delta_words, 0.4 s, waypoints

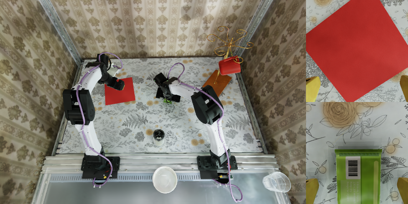R 78 917 562, 9 94 32, 97 -1 -25, 93. L -261 834 607, 14 95 29, 91 -1 -41, 93. Camera 933, -2 87 50, 100 2 0

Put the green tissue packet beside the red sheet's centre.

R close 15 L right 0
